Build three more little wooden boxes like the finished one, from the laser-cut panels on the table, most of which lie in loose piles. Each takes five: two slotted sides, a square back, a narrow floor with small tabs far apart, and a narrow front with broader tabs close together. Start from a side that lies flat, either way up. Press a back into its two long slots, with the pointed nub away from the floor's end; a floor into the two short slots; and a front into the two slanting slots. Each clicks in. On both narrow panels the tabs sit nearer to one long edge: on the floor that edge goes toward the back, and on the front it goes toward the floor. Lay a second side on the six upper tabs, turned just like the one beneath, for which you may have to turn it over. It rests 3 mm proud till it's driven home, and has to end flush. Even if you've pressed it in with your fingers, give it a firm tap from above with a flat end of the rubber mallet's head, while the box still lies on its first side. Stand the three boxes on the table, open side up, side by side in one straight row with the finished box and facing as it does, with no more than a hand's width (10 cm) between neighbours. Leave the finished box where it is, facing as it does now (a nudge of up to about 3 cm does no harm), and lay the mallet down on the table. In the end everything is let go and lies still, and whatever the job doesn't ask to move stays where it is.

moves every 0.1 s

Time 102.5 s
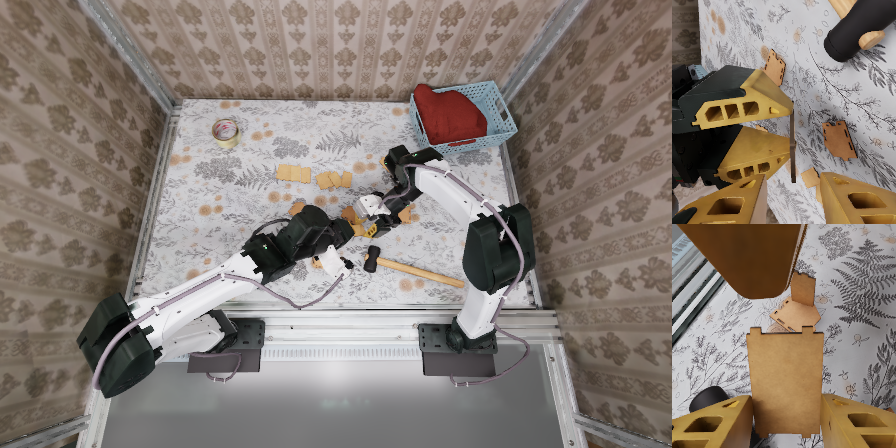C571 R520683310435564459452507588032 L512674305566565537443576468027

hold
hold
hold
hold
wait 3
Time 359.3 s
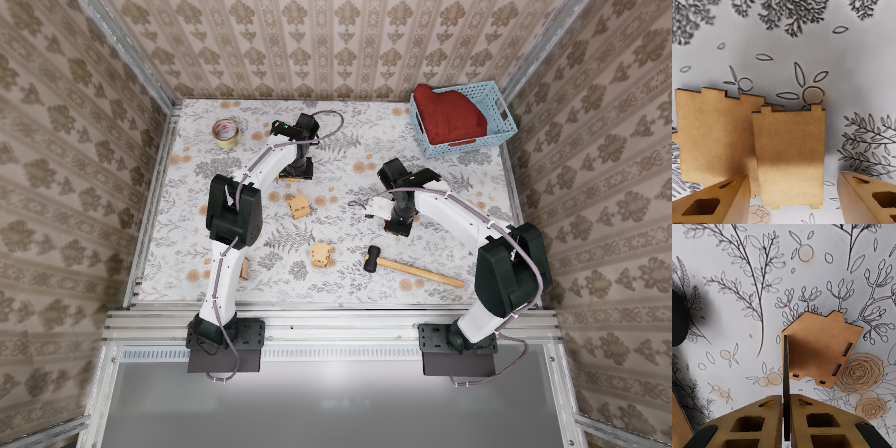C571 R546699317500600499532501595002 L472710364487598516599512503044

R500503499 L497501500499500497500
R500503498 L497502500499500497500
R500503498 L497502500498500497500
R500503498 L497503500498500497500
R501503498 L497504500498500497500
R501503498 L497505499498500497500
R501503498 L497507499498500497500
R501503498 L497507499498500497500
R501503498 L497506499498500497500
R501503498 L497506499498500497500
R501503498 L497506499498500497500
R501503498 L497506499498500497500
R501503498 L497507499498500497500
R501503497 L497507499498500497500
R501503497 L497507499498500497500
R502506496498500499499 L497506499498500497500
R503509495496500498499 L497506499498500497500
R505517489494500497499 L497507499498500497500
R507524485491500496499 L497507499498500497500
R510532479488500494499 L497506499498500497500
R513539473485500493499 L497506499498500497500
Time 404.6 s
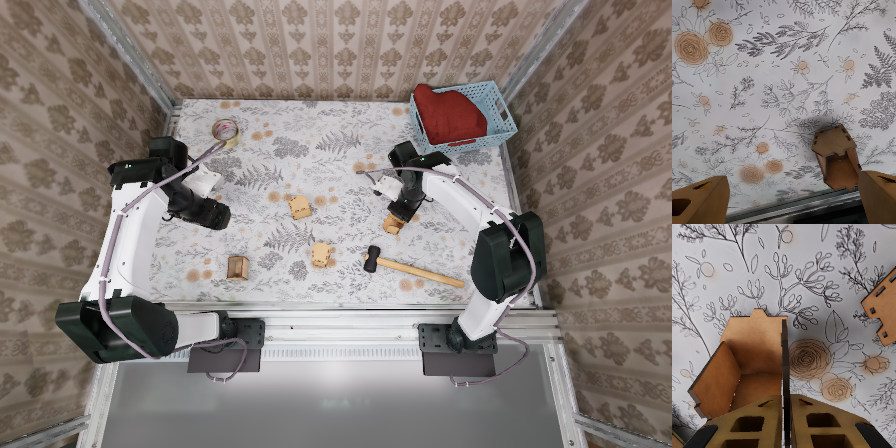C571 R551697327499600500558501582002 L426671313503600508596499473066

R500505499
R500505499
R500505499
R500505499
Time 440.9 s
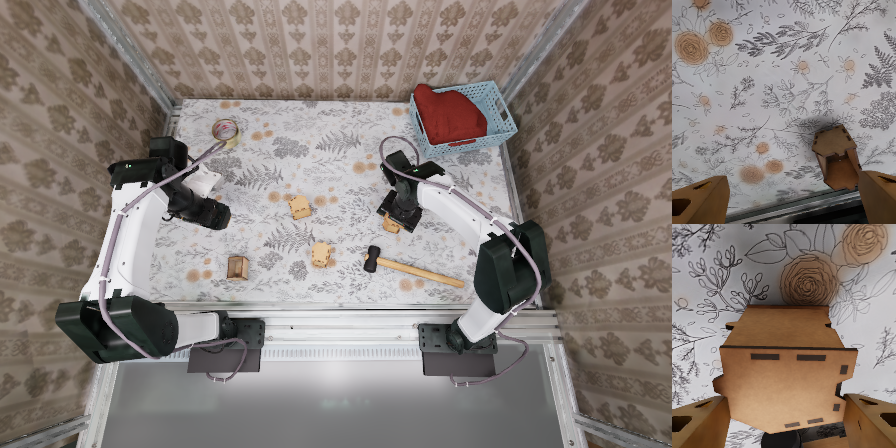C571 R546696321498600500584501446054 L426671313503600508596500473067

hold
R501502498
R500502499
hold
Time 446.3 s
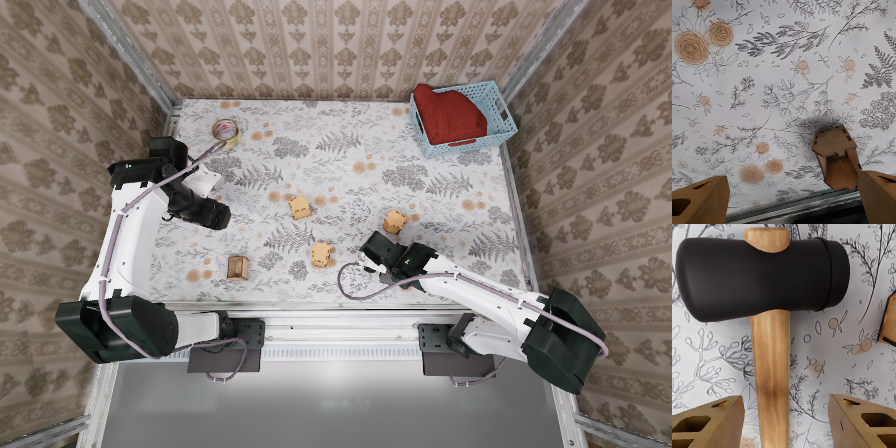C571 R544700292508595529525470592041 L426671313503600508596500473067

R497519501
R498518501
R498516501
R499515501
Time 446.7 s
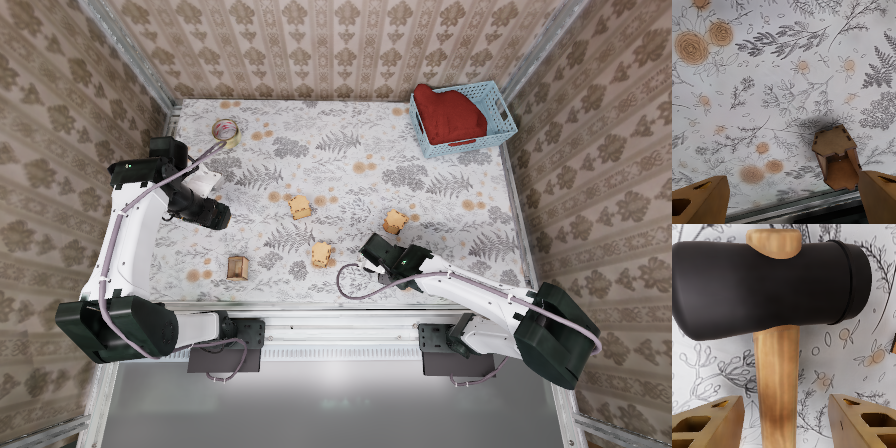C571 R544704293508595529525470592041 L426671313503600508596500473067

R500513501
R501513501
R501513501498501498500
R502512500498501498500
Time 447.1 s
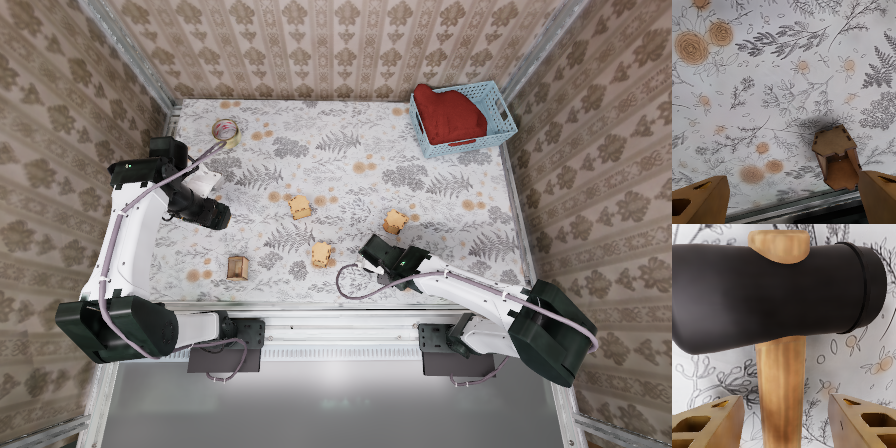C571 R543706293508595530525469592041 L426671313503600508596500473067

R502510500498501498500
R503508500
R502507500
R503507500498501498500
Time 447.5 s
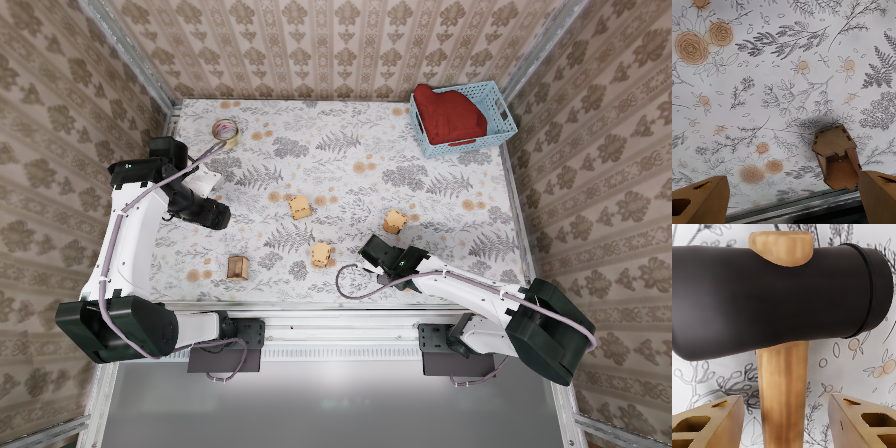C571 R543706293508595530525469592041 L426671313503600508596500473067

R503507500498501498500
R502505500
R501503500
hold
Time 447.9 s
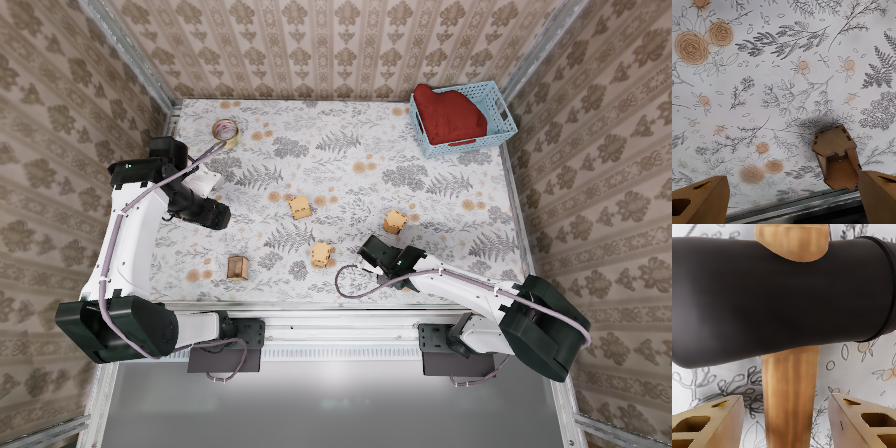C571 R544708292509595528524470592041 L426671313503600508596500473067

hold
hold
R500500500500500500460
R500500500500500500460
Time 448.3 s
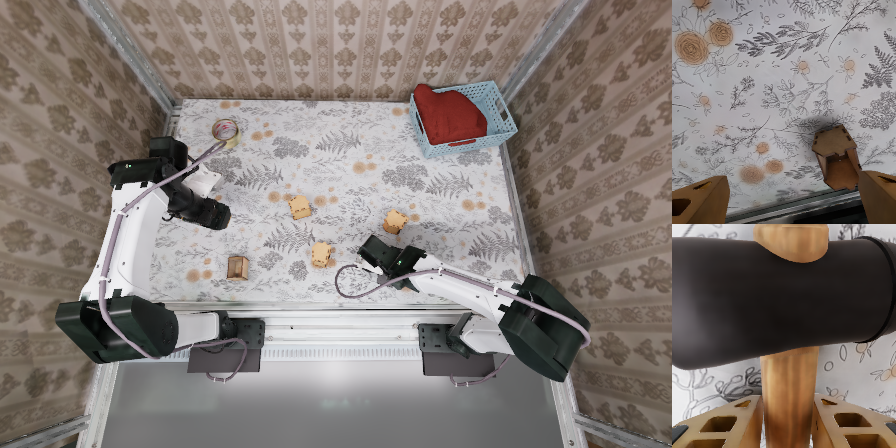C571 R544708293509595529524470592022 L426671313503600508596500473067

R500500500499500500479
R500500499499500500479
R500500499499500500479
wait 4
R500493500
R500486500
R502467498498500499490
R502449498498500498490
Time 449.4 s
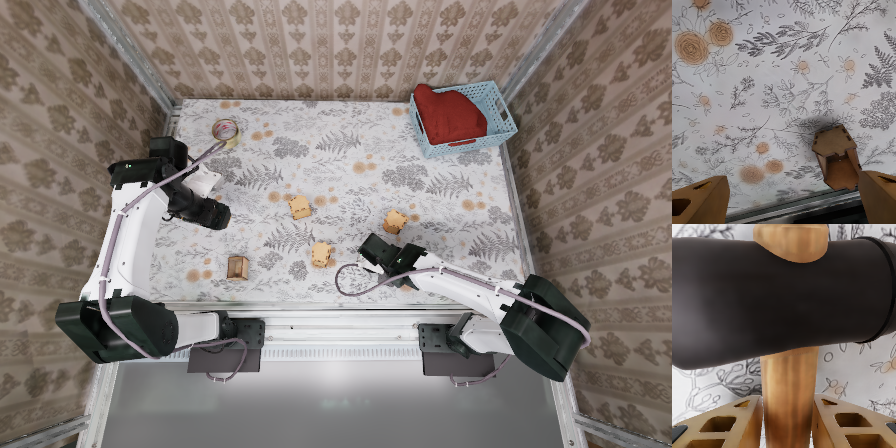C571 R544705292511596526525472593022 L426671313503600508596500473067

R501426498
R504413496
R492427495499506510490
R479446495497512521490
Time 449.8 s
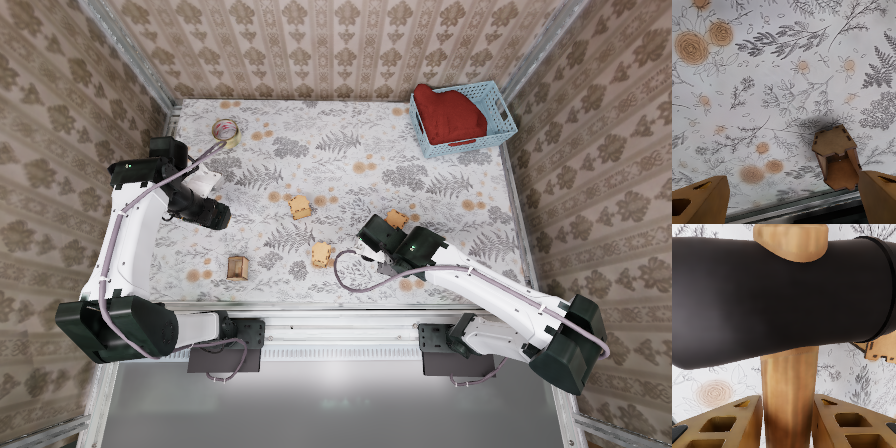C571 R539683295505596528529472592022 L426671313503600508596500473067

R465473494493518530490
R454486494491521537490
R444486497490522543490
R435483501489523547490
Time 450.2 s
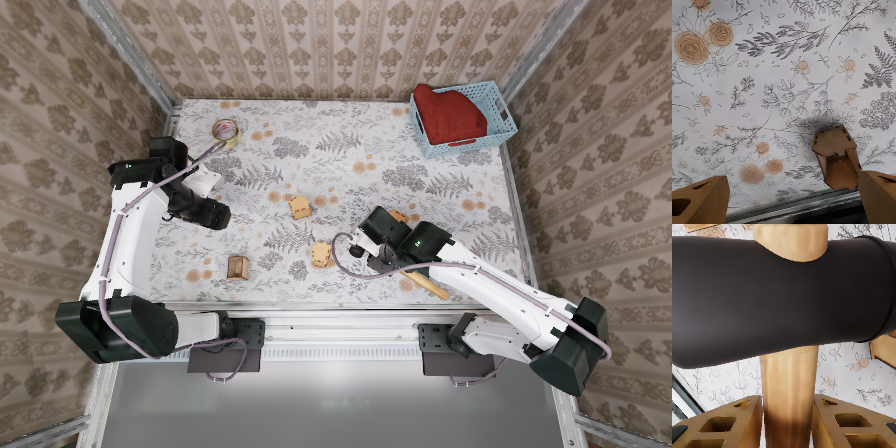C571 R529682293483597518552493585022 L426671313503600508596500473067

R434478502487521549490
R432471502485520551490
R433463500483516552490
R434455498481513553490
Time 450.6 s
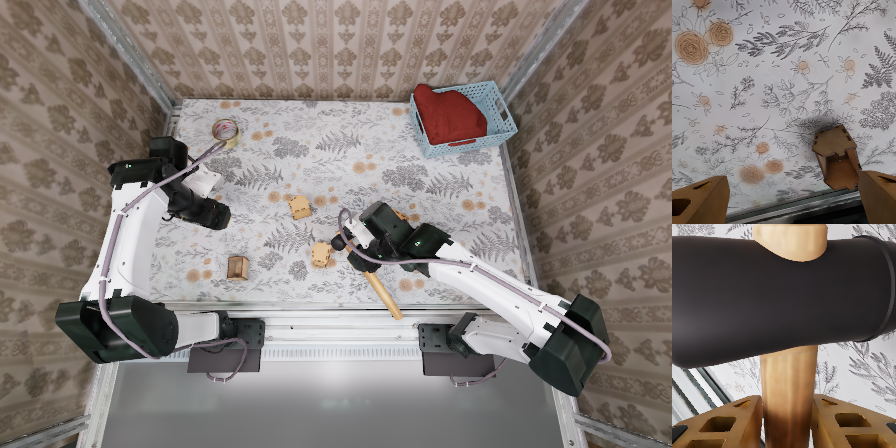C571 R515682293450586509566531569022 L426671313503600508596500473067

R439445495479508553490
R443438491477504553490
R452434486476499551490
R460432481476494549490
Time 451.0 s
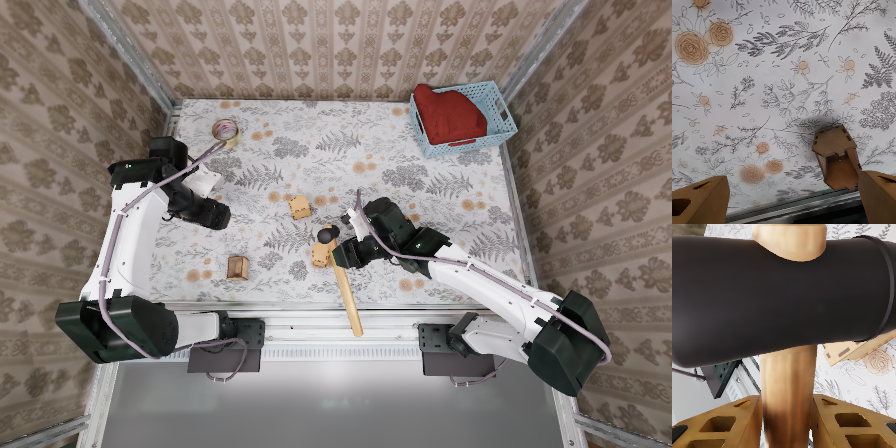C571 R502675290421561497553571546022 L426671313503600508596500473067

R471436477479489544490
R480440475482486540490
R488455476488485532490
R494470479492486526490
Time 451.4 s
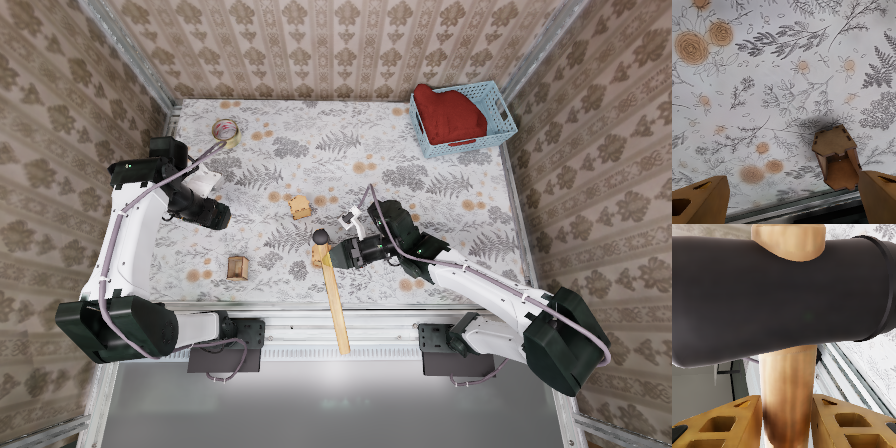C571 R497668285408534482528592527022 L426671313503600508596500473067

R496476485498489519490
R496477490502491514490
R496473493505493512490
R496474495507494511490
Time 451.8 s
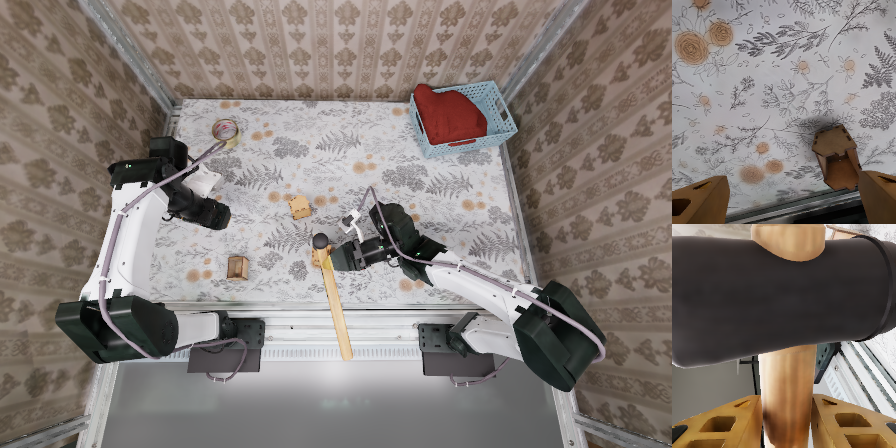C571 R497668283407527476522595523022 L426671313503600508596500473067

R497477496507495510490
R497478496507495510490
R497480497506496509490
R498484498505498507490
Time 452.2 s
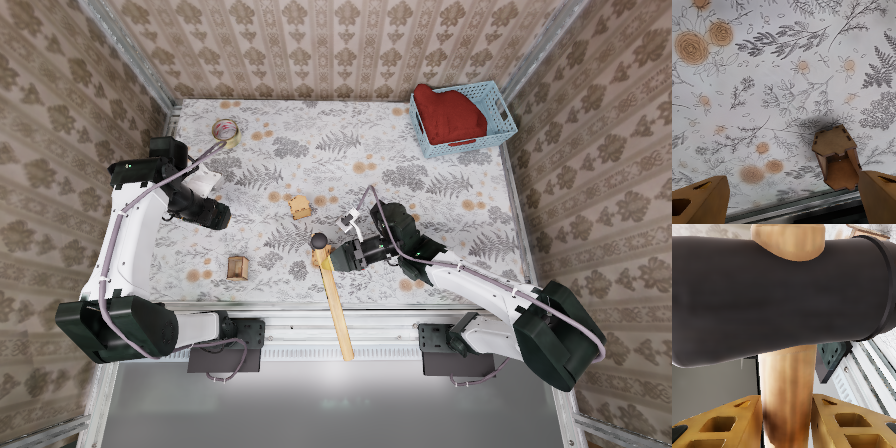C571 R497665282406522474515595526022 L426671313503600508596500473067

R499489499504499504490
R500493499503500502490
R500495499
R500496499
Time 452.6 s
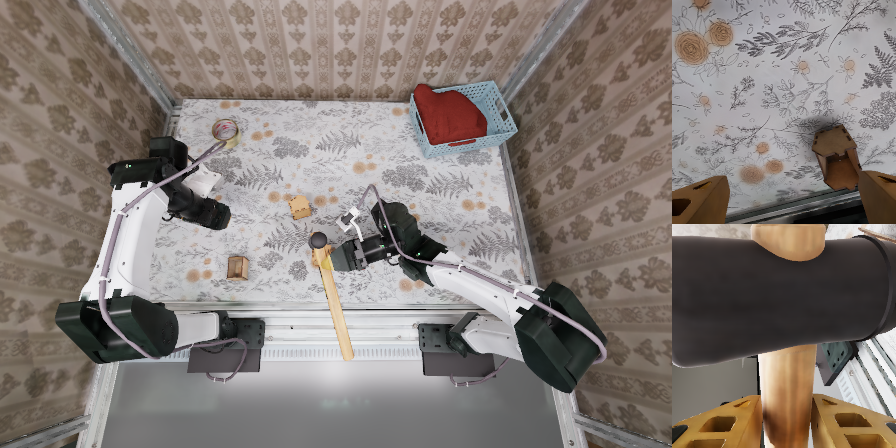C571 R496663282406520474513595528022 L426671313503600508596500473067

R500498500
hold
hold
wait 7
R497562504485500487490
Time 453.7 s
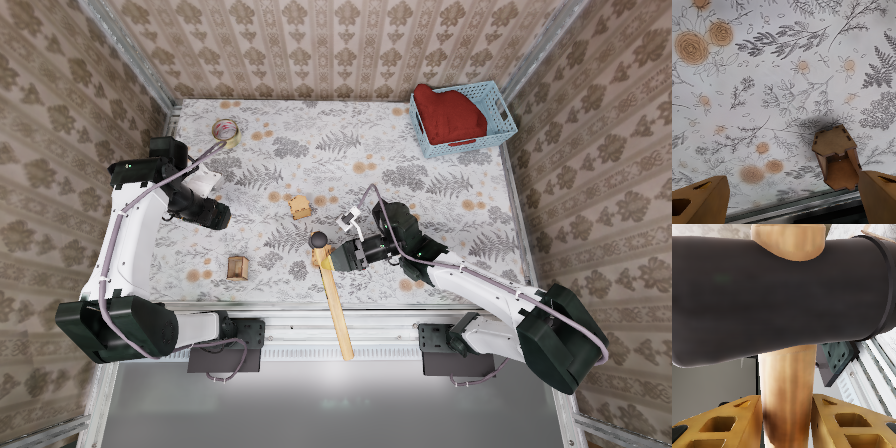C571 R496663282406520474512595529022 L426671313503600508596500473067

R494623508470500473490
R497583504479500482490
R504507495497500497490
R494446510511504510490
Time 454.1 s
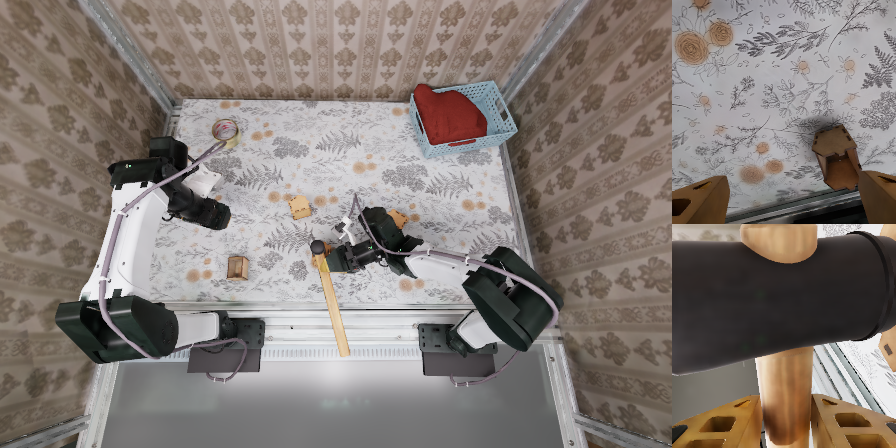C571 R495681284409530471526595515022 L426671313503600508596500473067

R484452526507508507490
R471473546500513502490
R464483559496517500490
R462484564495518501490
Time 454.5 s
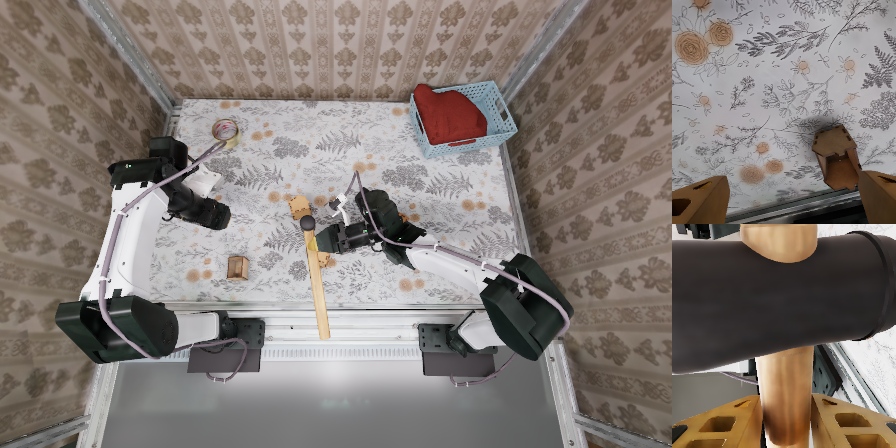C571 R487668296405525483522596520022 L426671313503600508596500473067

R463481564495518502490
R467480558496517504490
R471481553497515505490
R477486543497513504490
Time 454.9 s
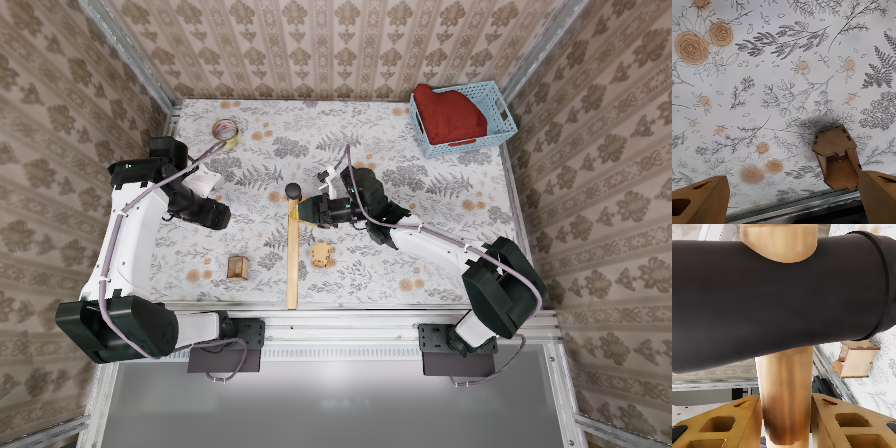C571 R477661312402522497521596516022 L426671313503600508596500473067

R480490537497511504490
R487495526497508503490
R491500518497505502490
R494503511498503501490
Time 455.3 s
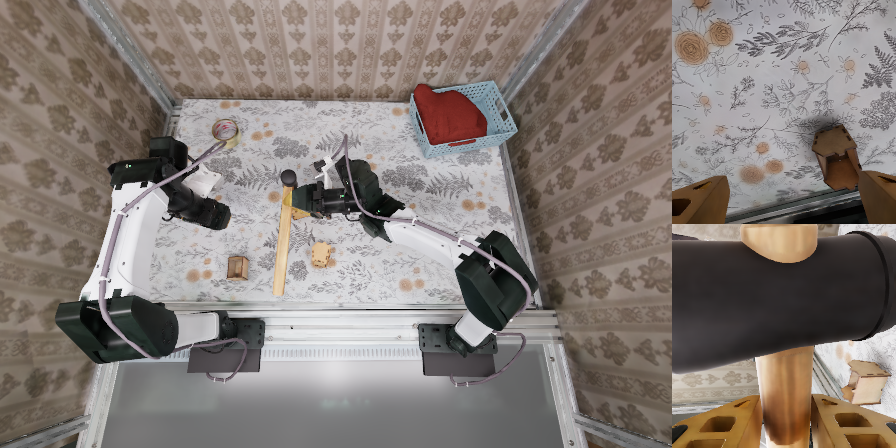C571 R474658318402520503521597513022 L426671313503600508596500473067

R495503510498502501490
R495503509
R495503509
R496503508
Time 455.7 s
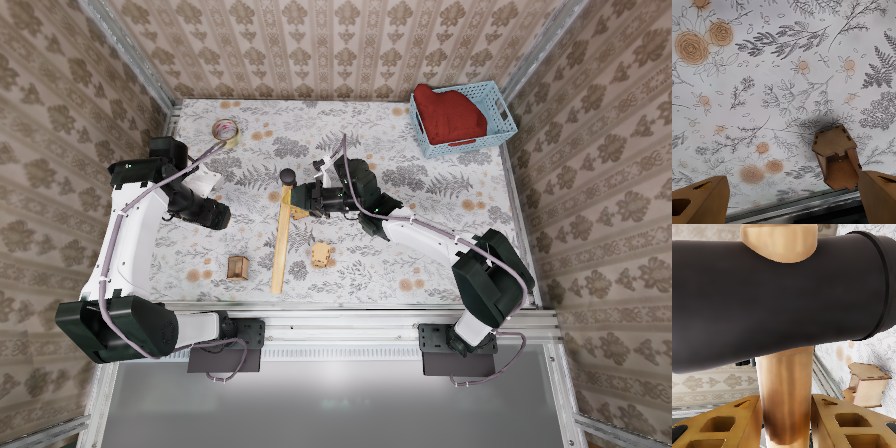C571 R473659319402521503521597511022 L426671313503600508596500473067

R498501505
R499498503
R500496502
R500497502
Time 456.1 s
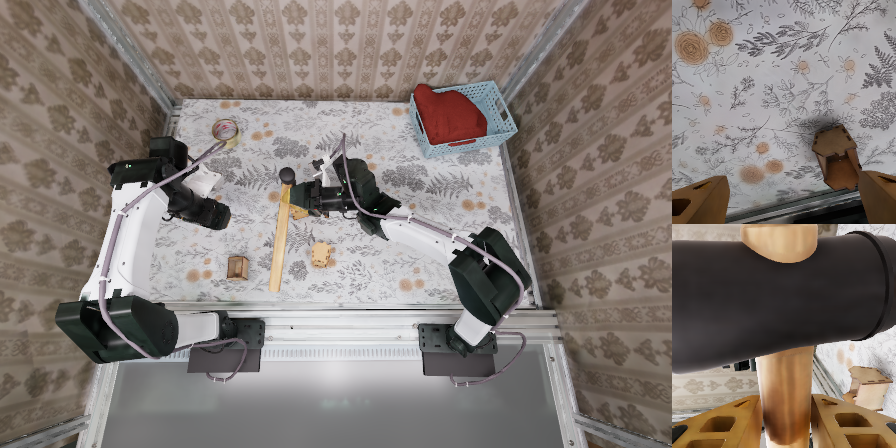C571 R473659320402520504520597511022 L426671313503600508596500473067

hold
hold
hold
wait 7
R499566501490500491490
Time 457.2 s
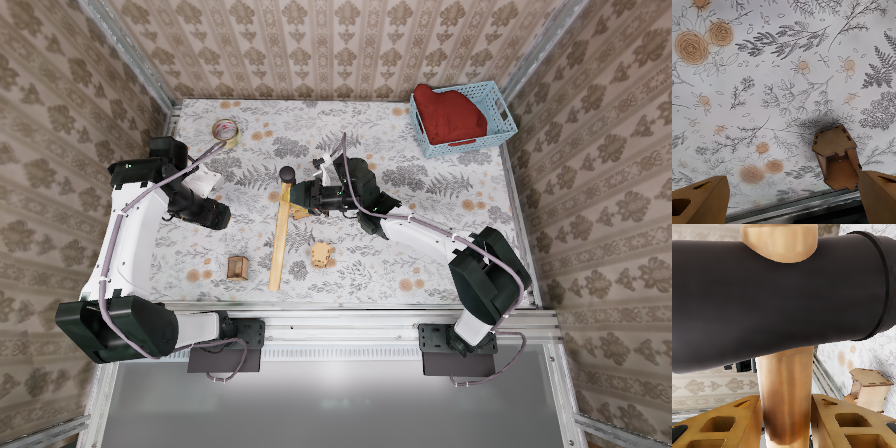C571 R473660320402520504520597511022 L426671313503600508596500473067

R498632504480500482490
R500610501483500485490
R506555495490500491490
R506459492505500504490
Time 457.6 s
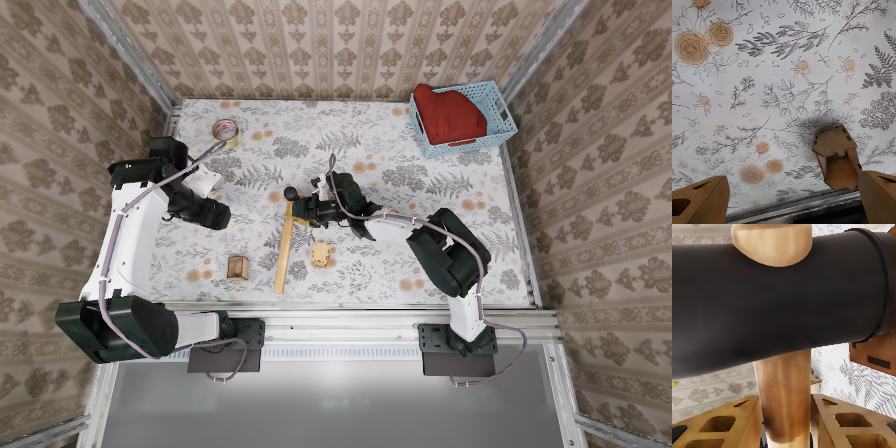C571 R471688322405531500531595499022 L426671313503600508596500473067

R506423492509501508490
R523422495510502508490
R539437498509503507490
R561463499506505503490
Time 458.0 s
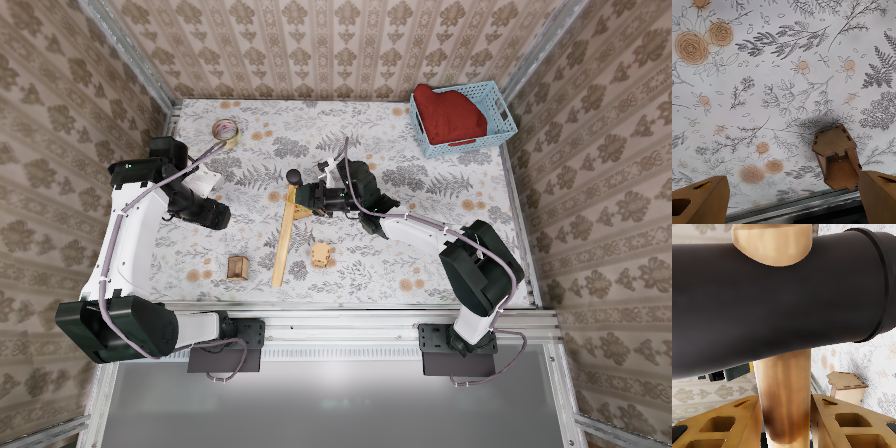C571 R478666324403522508523597508022 L426671313503600508596500473067

R574482498504506500490
R578486489505506500490
R577480481508505501490
R574480471510504501490
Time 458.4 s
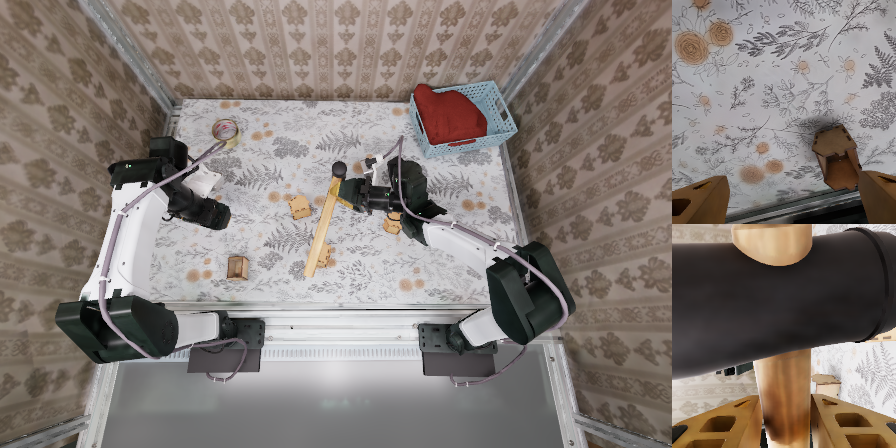C571 R504662327405521523524597509022 L426671313503600508596500473067

R572484466511504501490
R568495460510504500490
R564504457509504499490
R553511456508503499490
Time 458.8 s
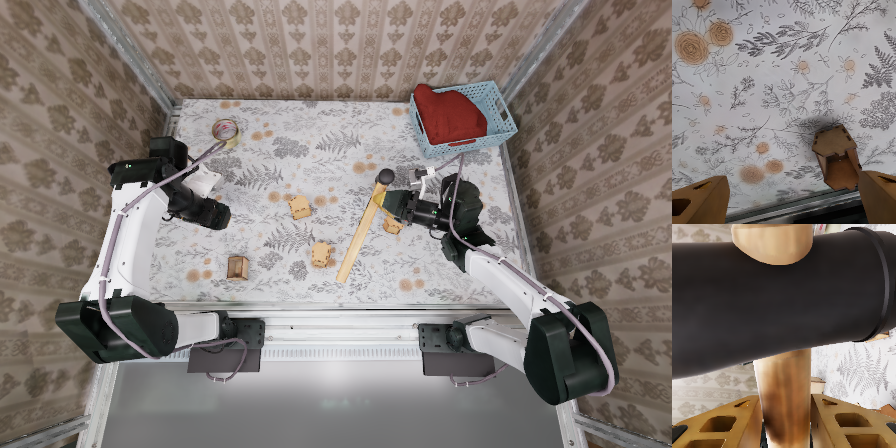C571 R529658320409517537525595518022 L426671313503600508596500473067

R544515457507503499490
R531517461505501499490
R523517466504501499490
R511512475
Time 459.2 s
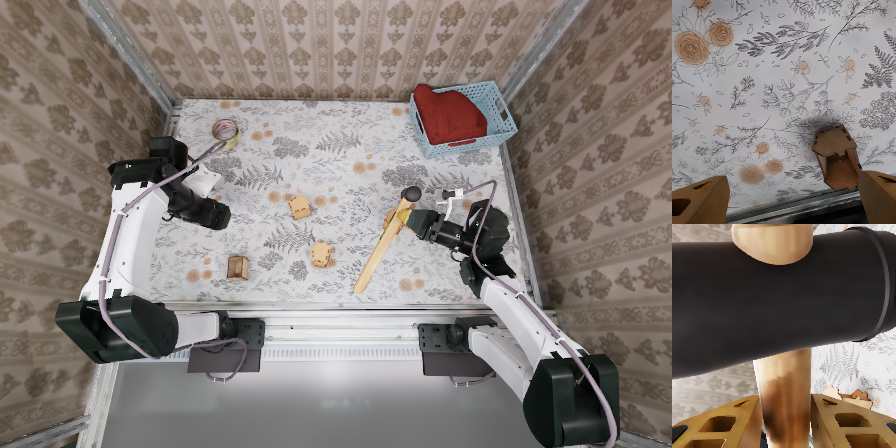C571 R541661312412515545527594522022 L426671313503600508596500473067

R503509481500496499490
R498507485499495499490
R498508486498496500490
R498507488498496500490
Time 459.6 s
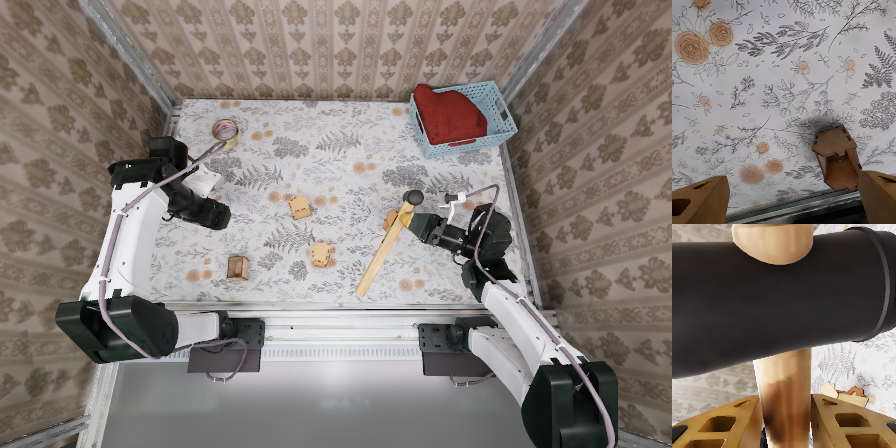C571 R542662310412514545527593524022 L426671313503600508596500473067

R498507488498497500490
R498506489498497500490
R499506492
R499504496
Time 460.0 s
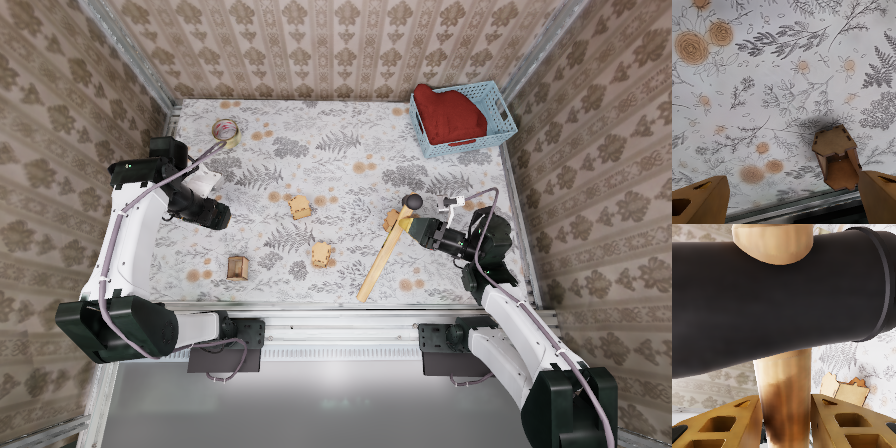C571 R541663308411514542526593524022 L426671313503600508596500473067

R500503498
R500502499
hold
hold
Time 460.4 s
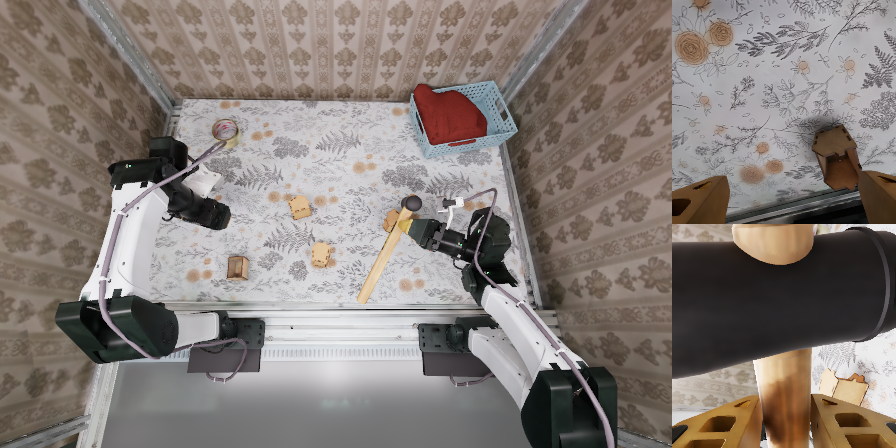C571 R541663307410515542526594523022 L426671313503600508596500473067

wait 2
R501559507476501498490
R503619513452501497490
R503596509462501498490
R503541499484501499490
